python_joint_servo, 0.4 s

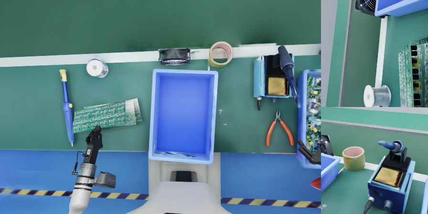R joints -19 103 -22 -100 -93 -110 119, 227 -411 169, 73 32 -60, 38 -92 -2, 62. L joints 62 -105 94 130 99 30 -41, 257 319 122, 87 -5 -50, -50 -9 -86, 2. Camera 355 -11 865, -2 12 -99, -2 -99 -12
right.servo_j([-0.329, 1.804, -0.377, -1.750, -1.615, -1.922, 2.081])
right.gripper.move(0.062)
left.servo_j([1.080, -1.839, 1.639, 2.262, 1.730, 0.521, -0.721])
left.gripper.move(0.002)

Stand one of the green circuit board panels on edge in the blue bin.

left.servo_j([1.078, -1.832, 1.631, 2.268, 1.730, 0.524, -0.727])
left.gripper.move(0.000)
